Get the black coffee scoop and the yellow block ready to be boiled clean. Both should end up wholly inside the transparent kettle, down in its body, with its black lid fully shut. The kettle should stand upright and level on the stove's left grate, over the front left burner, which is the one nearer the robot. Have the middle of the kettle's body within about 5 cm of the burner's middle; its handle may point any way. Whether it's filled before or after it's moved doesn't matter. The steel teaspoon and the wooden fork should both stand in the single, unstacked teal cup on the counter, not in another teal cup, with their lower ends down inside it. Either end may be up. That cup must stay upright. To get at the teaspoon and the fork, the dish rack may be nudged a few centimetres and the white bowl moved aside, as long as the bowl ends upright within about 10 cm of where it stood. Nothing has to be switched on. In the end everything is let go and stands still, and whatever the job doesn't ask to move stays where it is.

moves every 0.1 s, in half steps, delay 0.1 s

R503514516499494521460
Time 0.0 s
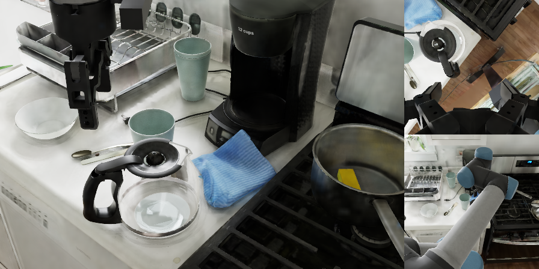C537 R465596389499600498497498400085

R504530532495488544460
R506548551493482570460
R507560565492476591490
R508568575490472604470
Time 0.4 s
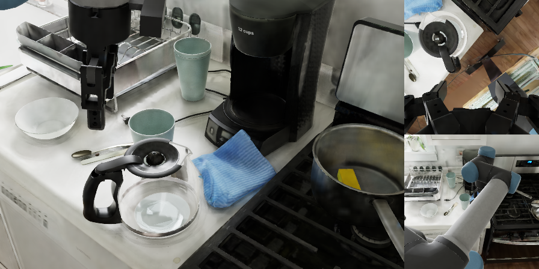C537 R466600393480598496503496400057

R509572579490470611483
R510582581491470613495
R510592581491470613495
R507600565491476589500
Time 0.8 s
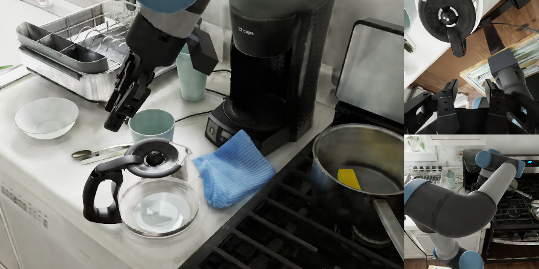C537 R468609403440579487517497402040

R505608547494484565500
R501584529497490541500
R499558517497494522500
R499534509497498511500
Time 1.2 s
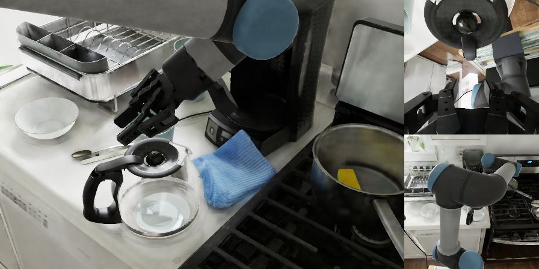C537 R469620408423561481524500403040

R497518505500498506500
R497508503
R496504501
hold
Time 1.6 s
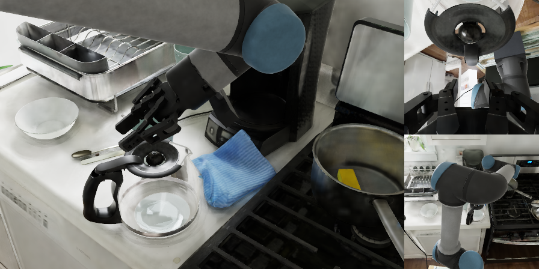C537 R469622409422559480525500403040

hold
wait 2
R497522497498498501500
R495544497498496501500
R487556494
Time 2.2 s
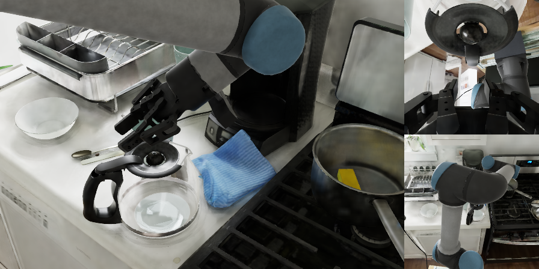C537 R468624409422559480525500403040

R480564492
R478554490
R476542491
R483528493
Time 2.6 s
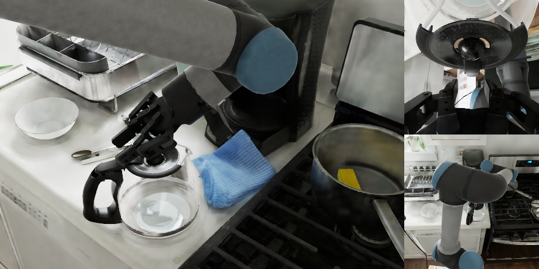C537 R466630408422558478527500404040

R488516496
R495508497499498498460
R497502499499498498460
R499500498501498497460
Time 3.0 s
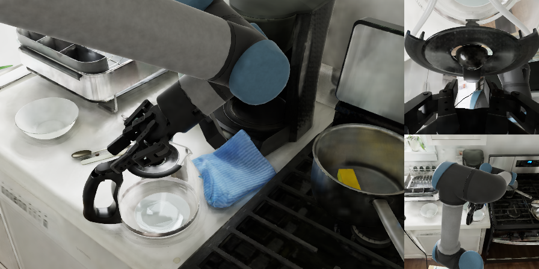C537 R464633408422558478527500404040

hold
R502498499500500500475
R502498499500500500480
R502498499500500500480
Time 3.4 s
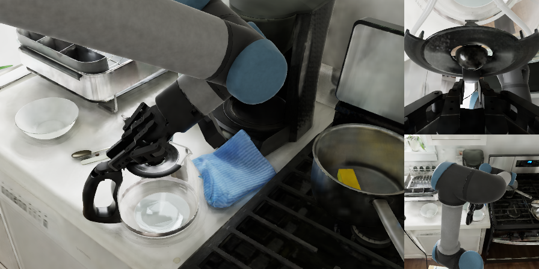C537 R464633407422559477528500404020

R503498501500500500480
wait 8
R496498499506500481490
R493494498510500461490
R489490497517500437490
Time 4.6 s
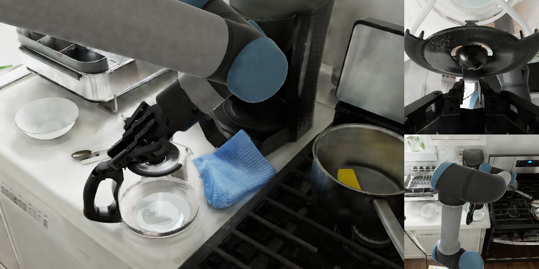C537 R464633408424562478528500404020

R484486495524500418490
R481486494526500407490
R479486492528500400490
R477488493529500398490
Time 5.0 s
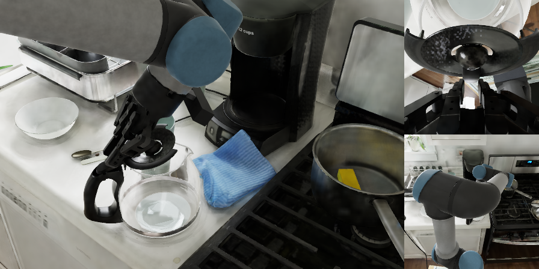C537 R462631407449585485528500404020

R474490492531500395490
R474492492531500395490
R474494492530500393490
R473498490530500393490
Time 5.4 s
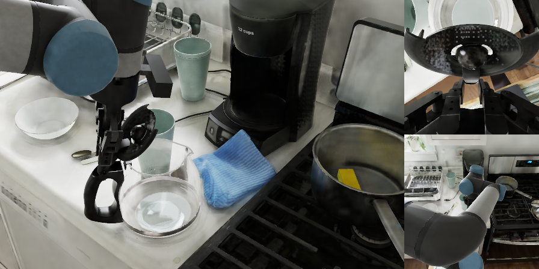C537 R460630406490599497528500404020

R472500490530500393490
R472504490531500395490
R472506490531500397490
R476508491528500406490
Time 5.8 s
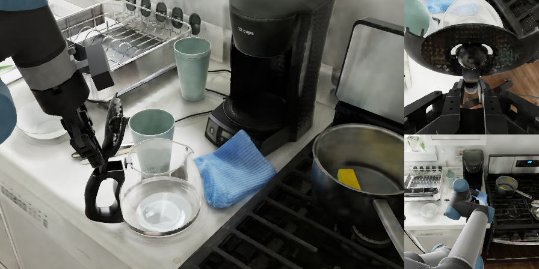C537 R457631406534594509528499404020

R476508491526502413490
R480506492520502439490
R485502492514502460490
R489500493508500479516
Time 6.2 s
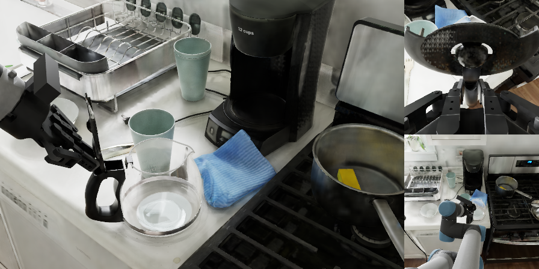C537 R455632405562577517527499404020

R494500494504500488516
R496500495501500496516
R497500497501500497516
R497502499499500498510
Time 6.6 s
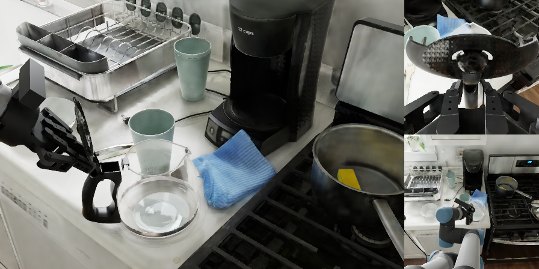C537 R454631405566573518527500404036

R499502498
hold
hold
hold
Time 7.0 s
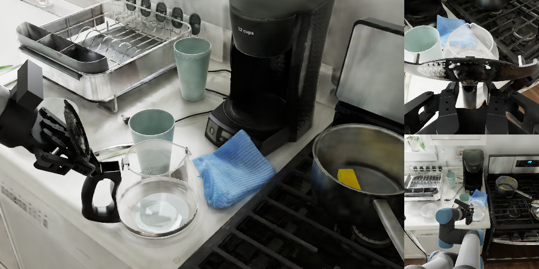C537 R454632404566573518527500404036

hold
hold
hold
hold
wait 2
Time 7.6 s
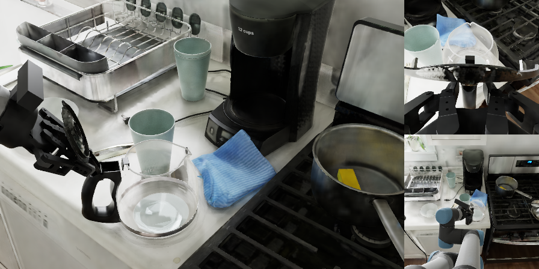C537 R454632404566573518527499404036

hold
R484480497
R468462492
R449428485498500507500
R433400482498500513500
R430366481493500530500
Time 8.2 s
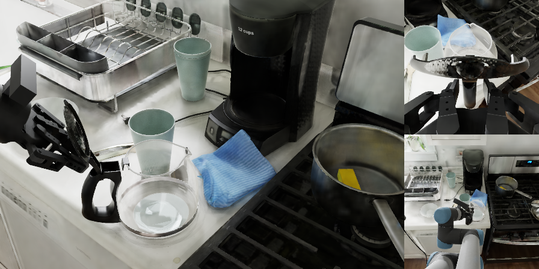C537 R450627404565574518527499404036

R428338480488500546500
R460330486473504559500
R489328491459508568500
R548366505442512566500
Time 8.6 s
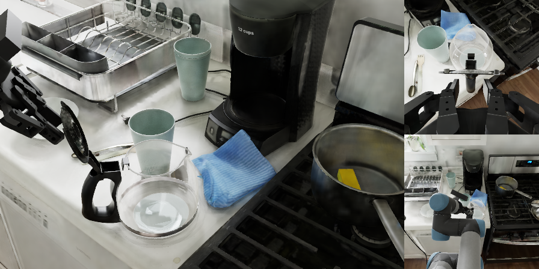C537 R444609402549586511527497404036

R601404519429516559500
R643450531418516552500
R673482538414516545500
R671536532423514536500
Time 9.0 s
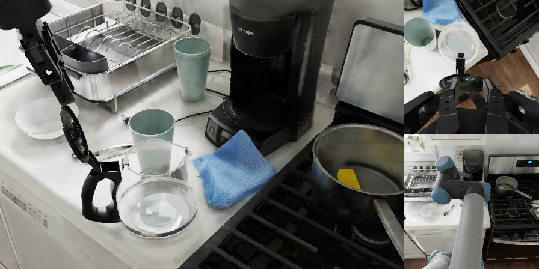C537 R456597405526595481524475406036

R661582523433512528500
R632626509456508519500
R606658495472504511500
R578660487485502505500
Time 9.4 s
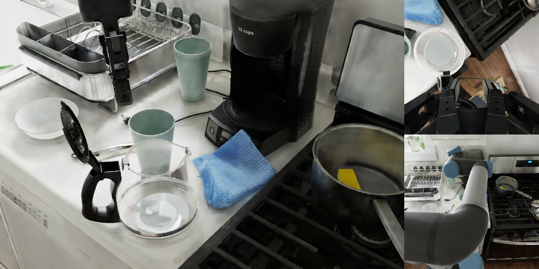C537 R473605407515590458524456413036

R560656482492500503500
R539616485
R523578488
R512544492
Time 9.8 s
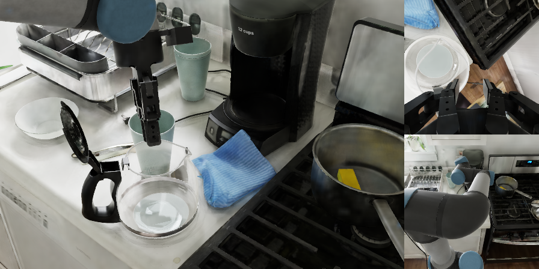C537 R482624406513588454524453415036

R505524496
R501512497
R499506498
hold
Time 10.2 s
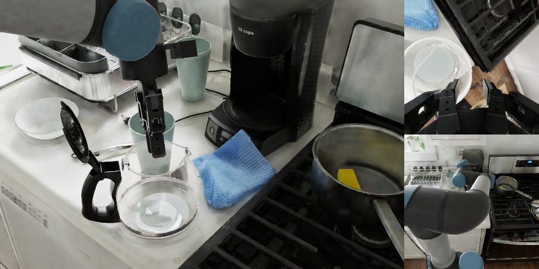C537 R482627405513588454524452416036

hold
hold
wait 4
R501496502
R501496502
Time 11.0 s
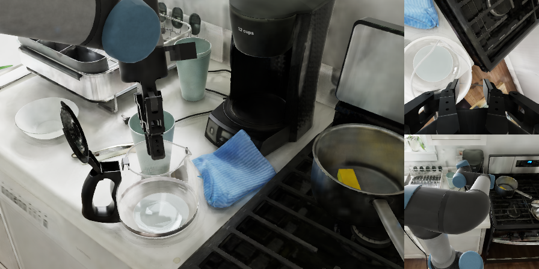C537 R482627405513588454524452416036

hold
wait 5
R502518493
R506534485
R506554475
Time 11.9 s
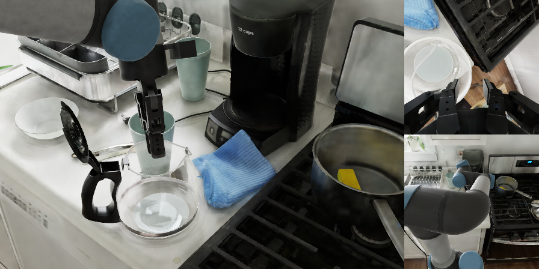C537 R482627405513588454524452416036

R510568467
R510570465
R510566465
R506556468
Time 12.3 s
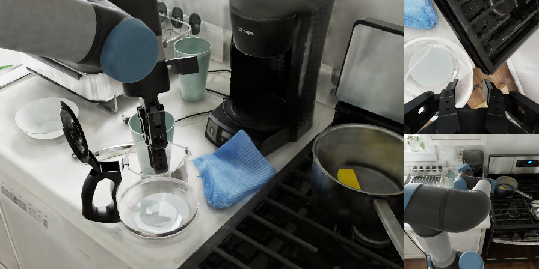C537 R483634402514588455524453415036

R506548473
R503536478
R503526484
R501516489498502501464
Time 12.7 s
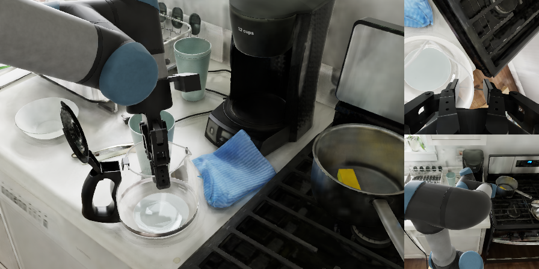C537 R484639400514588455524453415036

R501512491498502501464
R500508494498502501464
R500508494
R500506494498500501478
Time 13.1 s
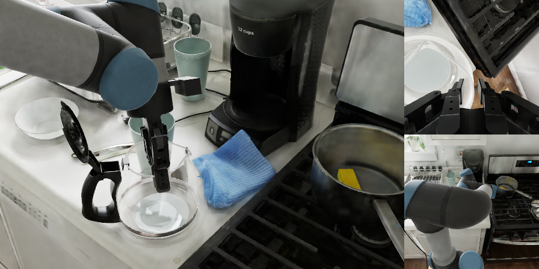C537 R484640399513588454524452415008

R501504496500500500493
R499504496
R497504499
R497504499
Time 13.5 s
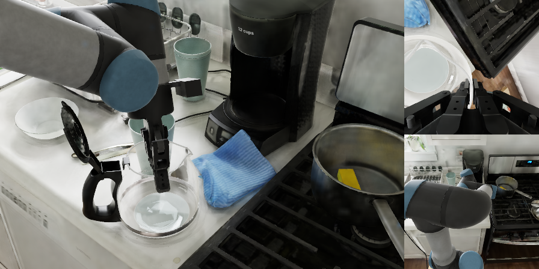C537 R485640399514588454524452415004

R496504499
R496504499
R496504499
R496504499
R496504499
R496504499
R496504499
R496504499
R496502499
R496504499
R496504499
R496504499
R496504499
R496504499
R496502499
R496502499
R496504499
R497472492
R498442488
R512406473
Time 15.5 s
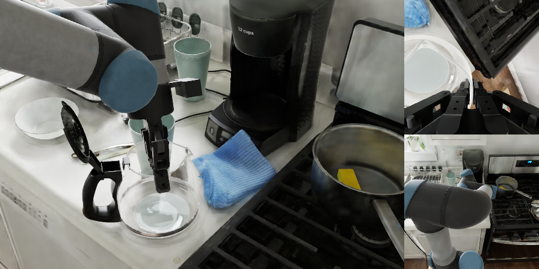C537 R484639398513588454524452416004

R528376463
R569390441
R605410421
R638440406500498500496
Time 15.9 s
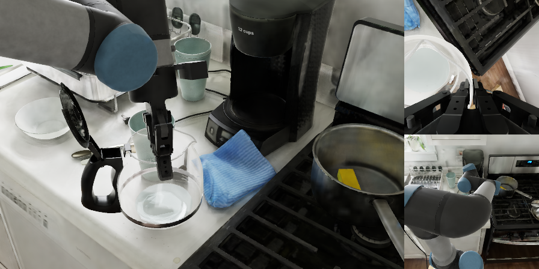C537 R489627393513588454524452416004

R657462396
R670476389
R676486387
R679490384499496498496
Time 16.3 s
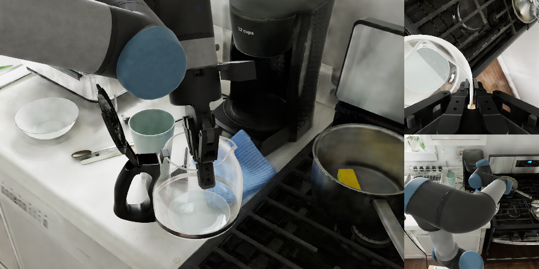C537 R508623380512588454525452416004

R681492384
R681494384
R681494384
R672504391
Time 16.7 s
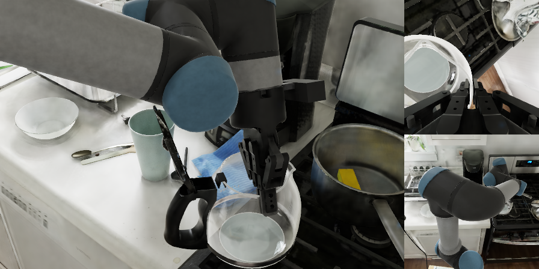C537 R529623367513588454526452416004

R665516395
R626536421
R589552445
R553550468
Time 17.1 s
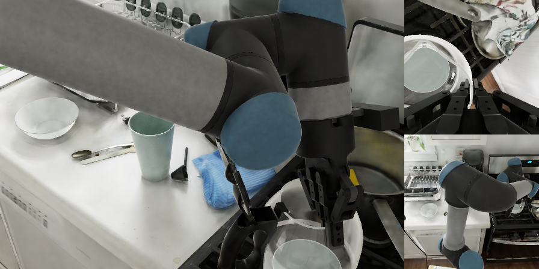C537 R546627355513588454526452416004

R530542484
R517526494
R508514499
R504506501502498499528
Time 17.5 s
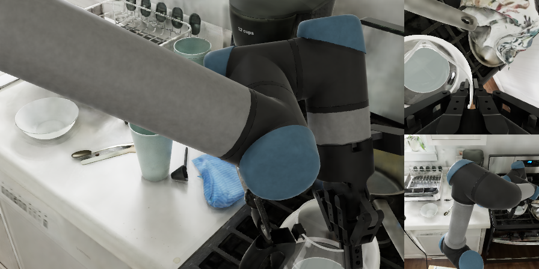C537 R550632353514588454526452416004

R503502501502498499528
R501500502502498499528
R501500502503498501528
R501500502501498502516
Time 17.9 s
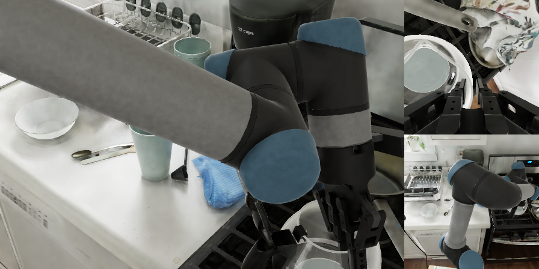C537 R550632353514588454526452416031

hold
hold
hold
hold
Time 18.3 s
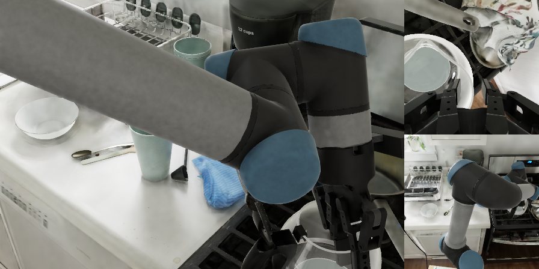C537 R550632353514588454527452416032

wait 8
R496478514
R492454526
R498422558499500498528
R505396585501500497528
R522398623509488503528
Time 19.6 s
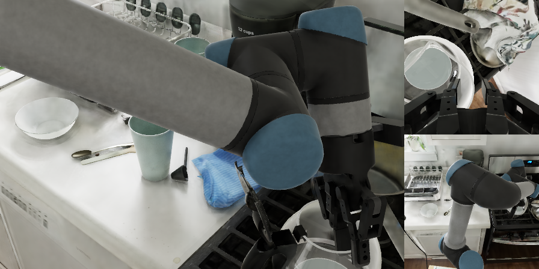C537 R550628356514588454527452416032

R536406654518476511528
R547434670532456521514
R554464678544440530500
R556486677552428536500
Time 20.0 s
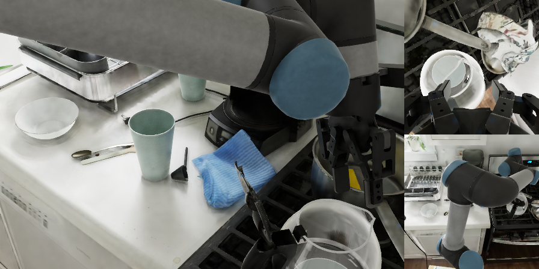C537 R555616375514592464539461416060

R558500675557422538500
R553504660554424537500
R548506646551430534500
R534504604537450524500
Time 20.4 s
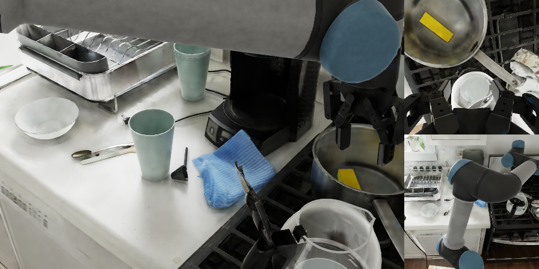C537 R561617395506599488568488428060

R523502568526466515500
R513502538515482508500
R506500519508490504500
R503500509
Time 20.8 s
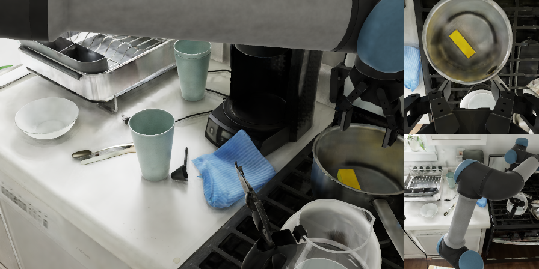C537 R564617403501600499578499437060

R501500504
hold
hold
hold
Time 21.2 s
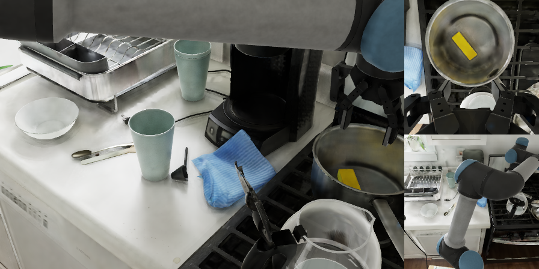C537 R564617404500600500578500438060

hold
R507520502508476504479
R515540506516450505479
R525566511528418510479
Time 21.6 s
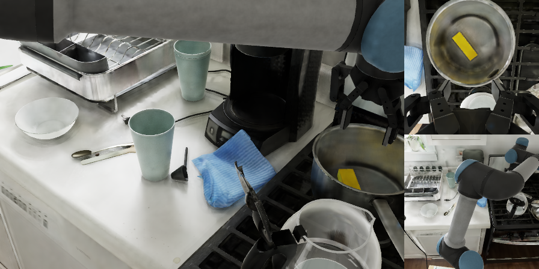C537 R564618404499600501581502442060

R534584514537396511490
R534610514537396511493
R532628513535402510500
R523630507525430506500
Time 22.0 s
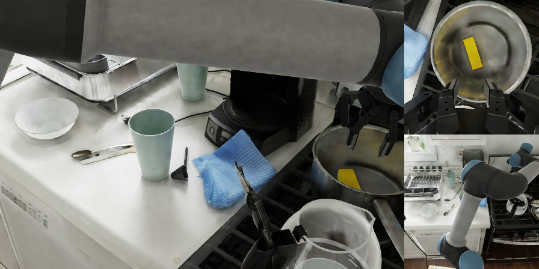C537 R568629406491599514597512480039

R516626503518454503500
R509592501511476501500
R504562499504488501500
R501536497
